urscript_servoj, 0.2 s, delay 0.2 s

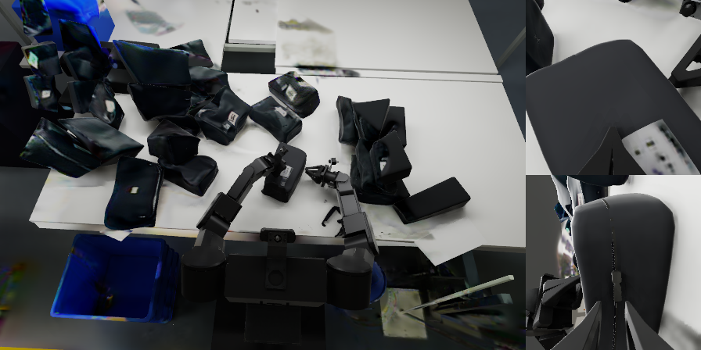R joints -32 20 23 -54 -109 5 59, 560 -141 63, 41 89 -20, -8 -18 -98, 20. L joints 40 -6 -35 67 27 -21 -47, 577 -28 94, 51 -58 -63, -77 -64 -4, 0. Camera -149 20 1331, 47 3 -88, 6 -100 -1
servoj([-0.5566, 0.3554, 0.4068, -0.9363, -1.9020, 0.0800, 1.0214]) # right
rq_move(204) # right
servoj([0.6902, -0.1089, -0.6121, 1.1727, 0.4701, -0.3733, -0.8221]) # left
rq_move(255) # left

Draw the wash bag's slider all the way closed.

servoj([-0.5450, 0.3727, 0.3987, -0.9405, -1.9111, 0.0801, 1.0308]) # right
servoj([0.6669, -0.1171, -0.6228, 1.1506, 0.4695, -0.3762, -0.8359]) # left
